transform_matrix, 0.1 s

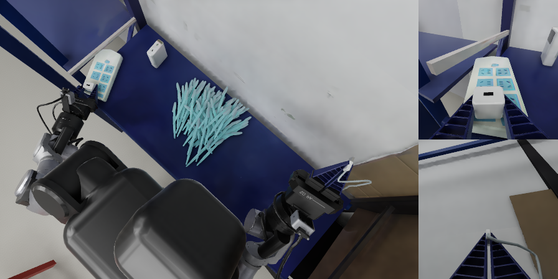R 371 -171 556, 58 5 81, 15 -99 -5, 7. L 148 622 50, 88 43 -20, 45 -89 2, 40. Camera 147 -8 1126, 14 13 -98, 67 -74 0
right matrix: -0.800 0.149 0.581 0.371 -0.149 -0.988 0.049 -0.171 0.581 -0.048 0.813 0.556; gripper: 0.007
left matrix: 0.172 0.447 0.878 0.148 0.105 -0.895 0.434 0.622 0.979 0.018 -0.201 0.050; gripper: 0.040

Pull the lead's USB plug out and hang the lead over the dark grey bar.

right matrix: -0.799 0.077 0.596 0.378 -0.108 -0.994 -0.016 -0.218 0.592 -0.077 0.802 0.565; gripper: 0.000
left matrix: 0.179 0.449 0.875 0.147 0.107 -0.893 0.437 0.624 0.978 0.016 -0.208 0.048; gripper: 0.000
